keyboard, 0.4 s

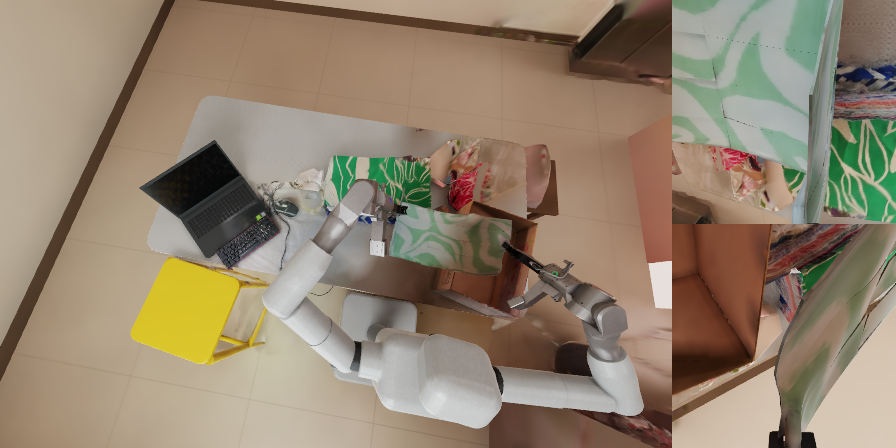R 566 870 173, -25 68 69, -85 -50 18, 9. L 204 834 280, 48 87 15, -87 44 22, 9. Camera 1251, 0 96 28, 100 0 0

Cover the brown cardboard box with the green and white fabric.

R> d21 r5 s6 i1 e1 x9 L> d19 r15 s5 k2 q1 x9
